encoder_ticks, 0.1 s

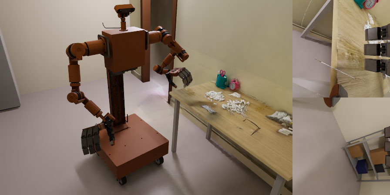R joints 109 -80 -140 -44 -98 93 150, 505 -447 17, 58 15 -80, -16 98 6, 114, tips -129 -30 147, -226 -162 111, -205 -196 107, -176 -221 95. L joints -69 -38 4 83 112 -127 54, 147 530 40, 20 12 -97, 64 74 22, 69, tips -134 54 133, -163 133 126, -139 161 124, -111 184 113. Torso joints 584. Base. Camera 1590 -904 987, -72 51 -47, 58 81 0
3290,1142,456,1543,933,3110,3760,114,-129,-30,147,-226,-162,111,-205,-196,107,-176,-221,95,1266,1618,2098,2990,3322,602,2659,69,-134,54,133,-163,133,126,-139,161,124,-111,184,113,584,0,0,2048

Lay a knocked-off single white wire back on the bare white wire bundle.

3290,1142,456,1543,933,3110,3760,114,-129,-30,147,-225,-162,112,-205,-196,107,-176,-221,95,1268,1618,2097,2977,3323,601,2641,20,-135,65,123,-119,91,117,-95,116,116,-71,140,104,584,0,0,2048
